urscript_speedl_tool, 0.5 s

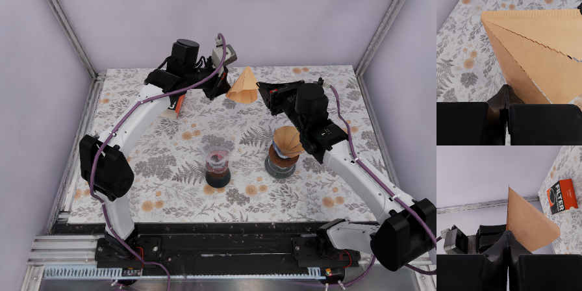R 112 617 558, -34 18 92, 7 98 -17, 0. L 21 673 599, 82 43 37, 41 1 -91, 0. Camera 953, -1 86 51, 100 2 0

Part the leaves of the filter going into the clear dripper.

speedl(in_tool([-0.002, -0.002, 0.000, 0.01, -0.03, 0.00]), a=5) # right
rq_move(255) # right
speedl(in_tool([0.000, 0.000, 0.000, 0.00, 0.00, 0.00]), a=5) # left
rq_move(255) # left
